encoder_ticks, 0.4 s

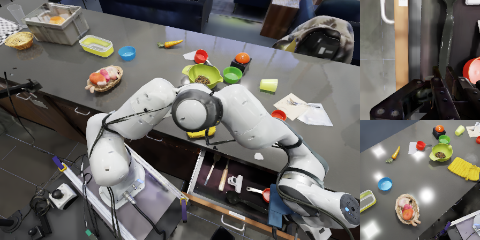R joints -27 52 -49 -93 44 115 -20, 263 -587 -20, -3 14 -99, 95 32 2, 15. Camera -36 -342 796, 43 35 -83, 63 -78 0
1738,2643,1490,990,2549,3353,1821,15

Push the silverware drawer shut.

1714,2518,1485,805,2625,3408,1654,0
